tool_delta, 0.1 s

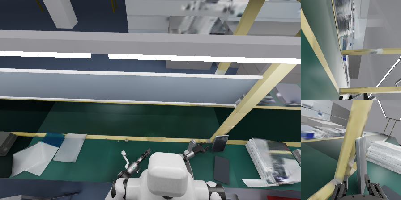R 470 1131 430, 90 0 43, 41 -28 -87, 35. L -5 1133 379, 70 0 71, 0 -100 0, 44. Camera 1245, 0 78 63, 100 0 0

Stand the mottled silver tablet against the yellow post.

R498499497501500500501 L500500500500500500501
